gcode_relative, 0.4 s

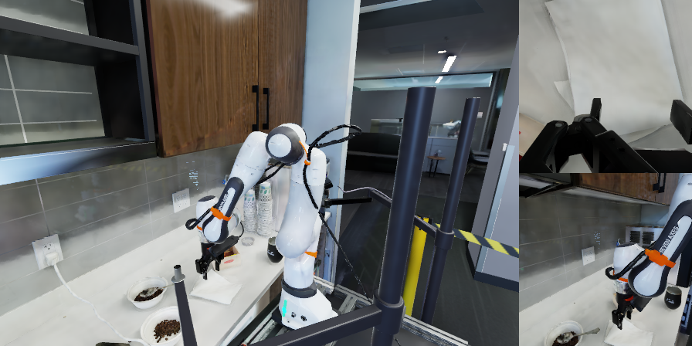R 351 123 84, 0 0 -100, -4 100 0, 64. Camera -380 715 771, 60 -76 -25, -79 -62 0

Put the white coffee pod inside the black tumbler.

G91 G1 X50.2 Y-91.2 Z0.6 A0.2 B-0.2 C11.1 S63.6
